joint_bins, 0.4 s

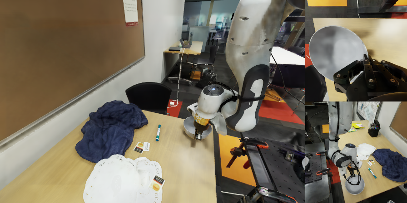R joints -3 45 -20 -140 -36 189 17, 392 -172 65, 1 -17 -99, 0 99 -17, 5. Camera 473 353 633, 27 -78 -56, -95 -32 -2

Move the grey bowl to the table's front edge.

136 117 126 119 131 124 129 0
